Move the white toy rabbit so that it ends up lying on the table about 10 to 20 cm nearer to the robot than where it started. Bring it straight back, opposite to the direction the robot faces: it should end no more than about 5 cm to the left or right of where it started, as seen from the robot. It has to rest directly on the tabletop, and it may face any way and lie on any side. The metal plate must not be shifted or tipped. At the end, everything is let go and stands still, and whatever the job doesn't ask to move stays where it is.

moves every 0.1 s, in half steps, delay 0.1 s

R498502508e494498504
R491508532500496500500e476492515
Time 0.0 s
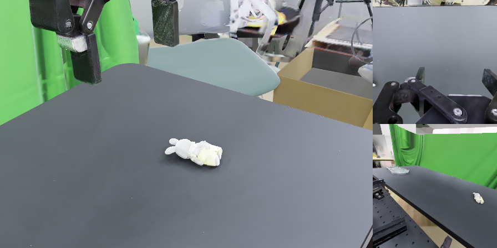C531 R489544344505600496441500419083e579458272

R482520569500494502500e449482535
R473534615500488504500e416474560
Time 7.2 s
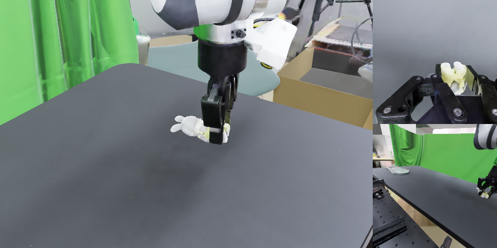C531 R514614435501600499468500405037e543478345

R496506502
R496506502
R496506502
R498504502
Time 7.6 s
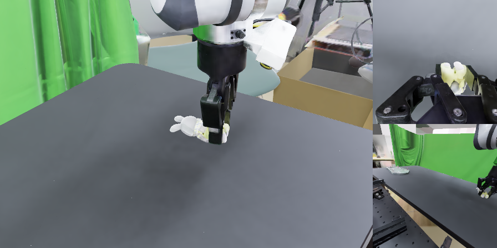C531 R514614435501600499469500405037e542478345

hold
hold
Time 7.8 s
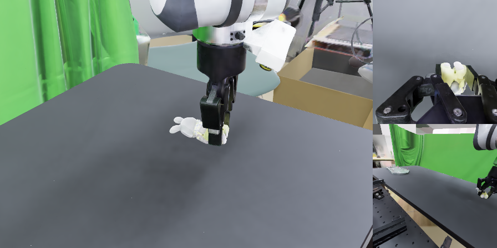C531 R514615435501600499469500405037e542478346

R500498504
R498498504
R522498485
R545500467502500502490
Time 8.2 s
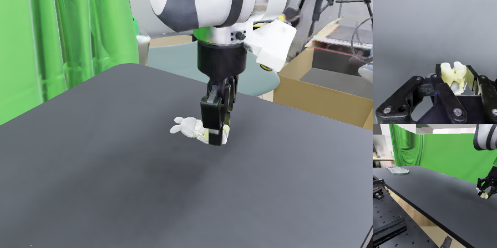C531 R514615435501600499468500405037e543478346

R567500446
R580496428
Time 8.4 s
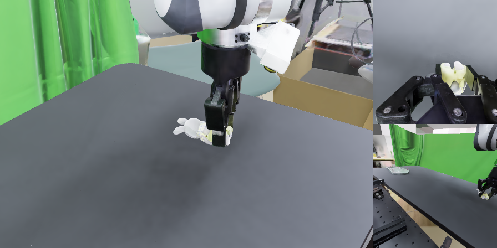C531 R517616435501600500468500405037e544478346

R576486422
R574484418
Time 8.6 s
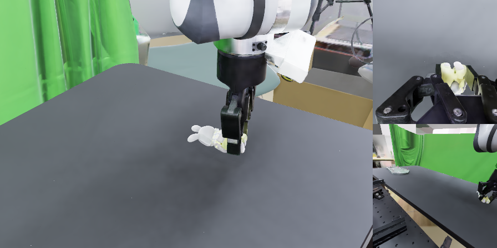C531 R523617431500600500468500405037e546476345

R574486418
R568488420
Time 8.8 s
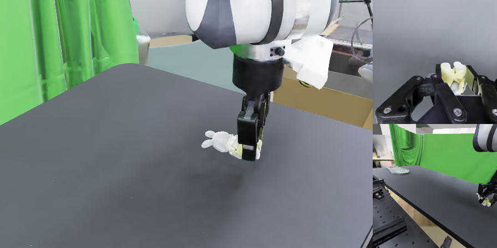C531 R528618427501600500469500405037e548474343

R560502428
R548512439
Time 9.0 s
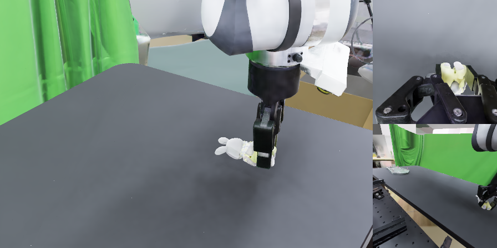C531 R533618423501600500469500405037e550472341

R539516449
R531516457
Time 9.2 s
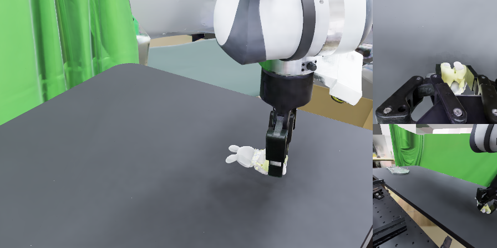C531 R537620419501600500469500405037e551472340

R525512463
R519508471
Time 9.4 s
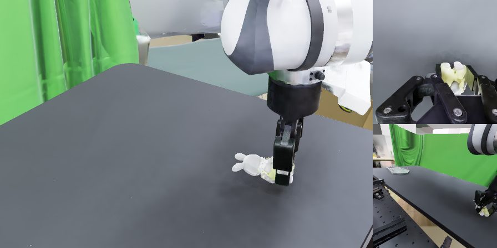C531 R539622417501600500469500405037e552472340

R513508478
R510510484
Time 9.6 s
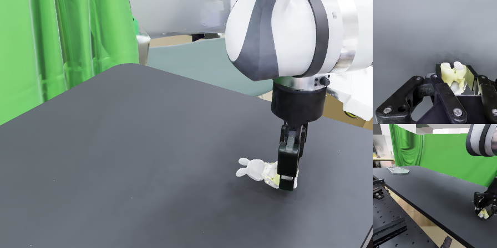C531 R540623416501600500469500405037e552472340

R506514486
R506518488
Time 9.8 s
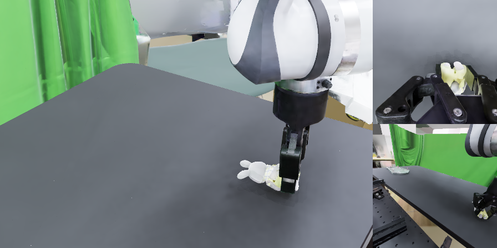C531 R541624415500600500469500405037e552472340

R506520488
R506514490
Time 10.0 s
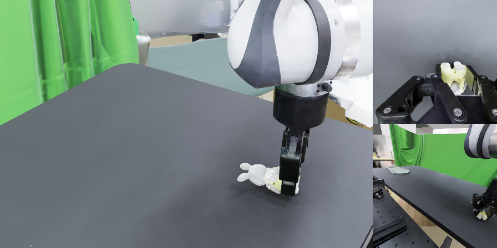C531 R541625415500600500469500405037e552472341

R506508492
R506502492
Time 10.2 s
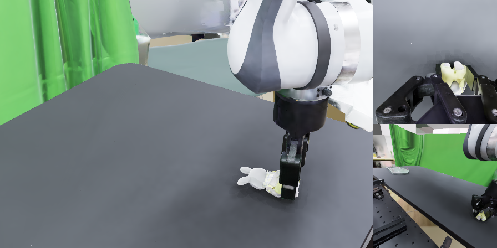C531 R541626415500600500469500405037e552473342

R504498494
R504498494
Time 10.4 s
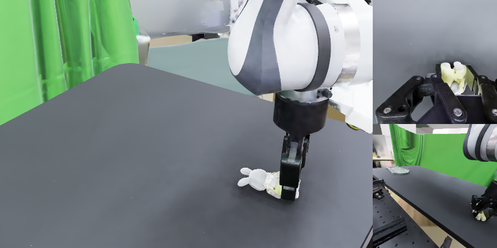C531 R541627414500600500469500405037e552473342

R504498494
R504498494
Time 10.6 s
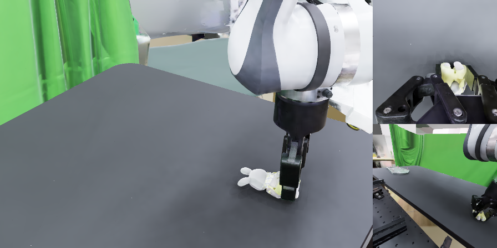C531 R541627414500600500469500405037e552473342

R504498494
R504498494
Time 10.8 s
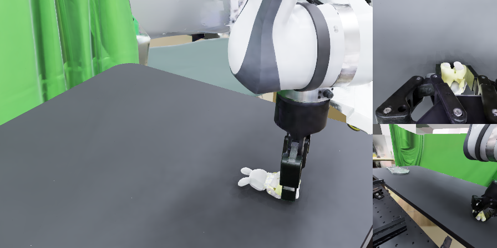C531 R541627414500600500469500405037e552473342

R502496496
R500496496
